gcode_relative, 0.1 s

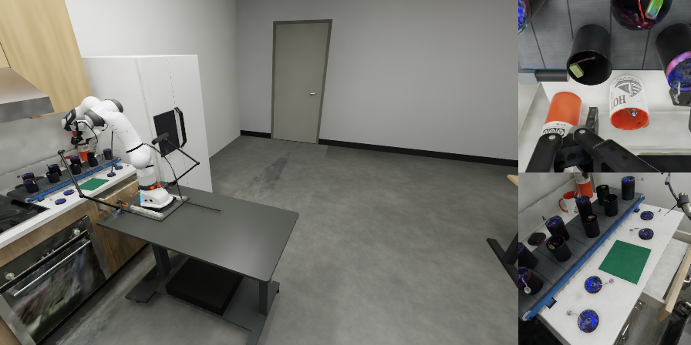R 708 -81 396, 44 -1 -90, 0 100 -1, 83. Camera -1264 1089 1081, 33 -83 -45, -93 -37 0

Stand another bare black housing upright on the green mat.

G91 G1 X-0.6 Y-10.9 Z-12.2 A0.1 B0.1 C0.0 S83.0
